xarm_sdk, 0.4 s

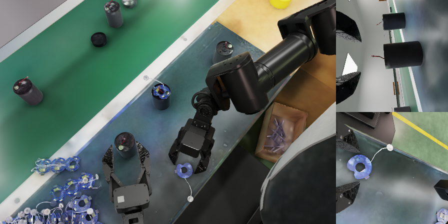R 239 67 9, -16 48 -86, 95 31 0, 59. L 384 154 134, 80 -59 -14, 60 79 12, 59. Camera 175 217 792, 26 -29 -92, -75 -66 0
right.set_servo_cartesian([239.1, 67.2, 8.6, -179.7, -30.4, 107.8])
right.set_gripper_position(543)
left.set_servo_cartesian([384.0, 153.6, 134.3, 138.6, 79.4, 101.9])
left.set_gripper_position(542)

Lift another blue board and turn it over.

right.set_servo_cartesian([238.3, 69.2, 8.6, -179.8, -30.5, 108.0])
right.set_gripper_position(534)
left.set_gripper_position(551)
